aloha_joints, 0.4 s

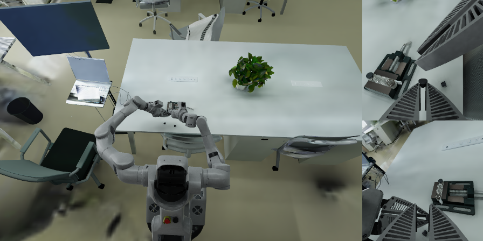R joints -31 -9 -21 -109 83 -63 -54, 599 62 179, 61 45 -65, 24 -89 -39, 25. L joints -10 51 73 -81 -36 24 -50, 598 94 106, 18 -62 -76, -96 -26 -1, 10. Camera -189 -41 1448, 48 1 -88, 4 -100 1
[-0.169, 0.898, 1.278, -1.417, -0.622, 0.415, -0.880, 0.08, -0.539, -0.161, -0.360, -1.910, 1.443, -1.094, -0.941, 0.21]

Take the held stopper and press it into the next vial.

[-0.071, 0.902, 1.193, -1.280, -0.656, 0.200, -0.949, 0.05, -0.523, -0.153, -0.412, -1.841, 1.355, -1.028, -0.853, 0.20]
